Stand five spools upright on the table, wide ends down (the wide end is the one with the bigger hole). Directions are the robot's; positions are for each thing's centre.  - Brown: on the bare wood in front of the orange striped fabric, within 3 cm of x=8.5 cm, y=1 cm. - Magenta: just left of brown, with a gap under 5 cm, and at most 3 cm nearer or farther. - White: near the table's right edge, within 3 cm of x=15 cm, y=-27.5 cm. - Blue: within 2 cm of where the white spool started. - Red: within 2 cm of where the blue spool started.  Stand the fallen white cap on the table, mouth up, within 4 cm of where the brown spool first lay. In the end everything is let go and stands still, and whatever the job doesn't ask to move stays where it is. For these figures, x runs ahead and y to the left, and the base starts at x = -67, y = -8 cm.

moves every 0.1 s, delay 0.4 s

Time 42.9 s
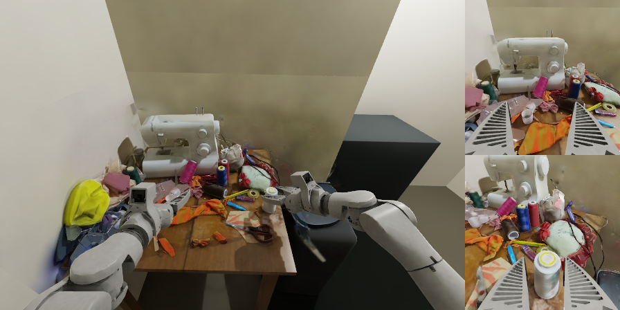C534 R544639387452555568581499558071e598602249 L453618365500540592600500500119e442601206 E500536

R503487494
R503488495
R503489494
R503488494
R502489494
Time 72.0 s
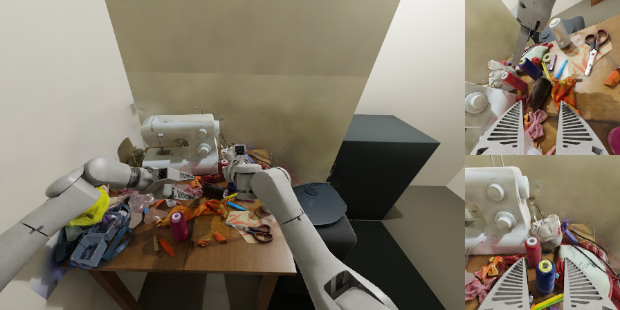C534 R507628412492555583599500510070e549601272 L468635386555566551514553416068e395576260 E500536

L499498501
hold
hold
hold
hold
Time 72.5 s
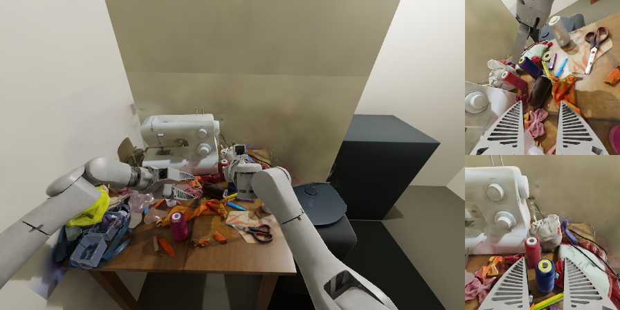C534 R507628412492555583600500510070e549601272 L467635386554567551513553416068e395575261 E500536

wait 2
L503501501499501501500e500499504
L509502503499503501500e502498511
L515503507499504502500e504496519
L522504510499505503500e506494528
L525503514499507505500e508490535
L523503517499507507500e510486541
L519501520499508509500e511481543
L513501522499508511500e512477544
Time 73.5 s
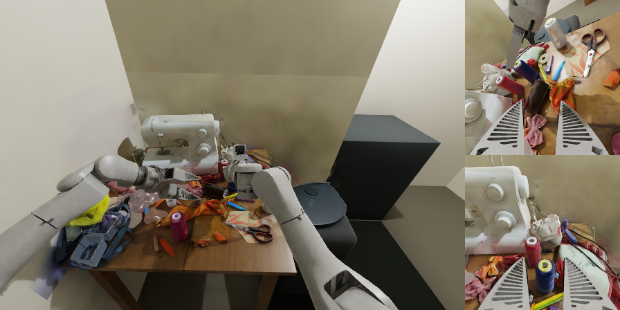C534 R507628412492555583600500510070e549601272 L473637387556569547508552415068e396574267 E500536

L504498525501507513500e512472542
L497496525502506514500e512469538
L487495526502505515500e511467534
L479493527502503515500e511467530
L475491527502502514500e510468525
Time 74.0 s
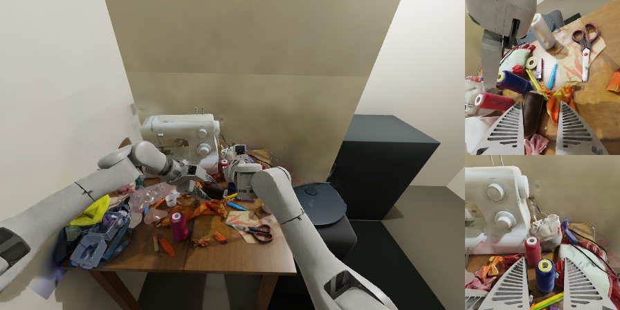C534 R507628412492555583600500510070e549601272 L486644392550580534485546413068e402565287 E500536

L474489525502501512500e508472519
L477489521502500509500e505478513
L485491514502500506500e502486507
L492494507502500503500e500494502
L496497503
